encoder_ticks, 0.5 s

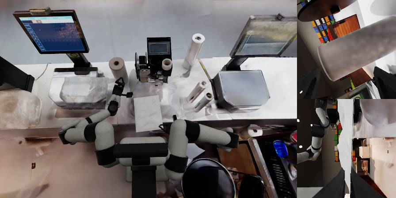R joints -15 78 -79 -105 98 7 -63, 183 -108 118, 30 95 0, -1 0 -100, 5. L joints -20 61 -58 -121 -58 43 -3, 497 177 207, 95 -11 -28, -23 35 -91, 82. Camera -15 -30 1208, 35 0 -94, -2 -100 -1
1874,2937,1146,854,3165,2122,1335,5,1821,2744,1384,673,1383,2538,2016,82

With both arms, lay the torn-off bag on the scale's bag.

1868,2945,1139,825,3177,2114,1359,0,2260,2921,1839,440,1646,2391,2267,82
